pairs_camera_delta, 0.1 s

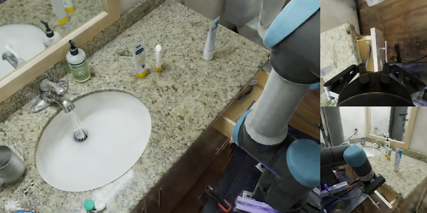R 445 -90 1167, -32 30 90, 63 78 -3, 44. Camera 921, 0 -57 -82

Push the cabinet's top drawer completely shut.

position x=+15 y=+16 z=-4 rotation rx=+0.4 ry=-3.6 rz=-0.5 grip=+16
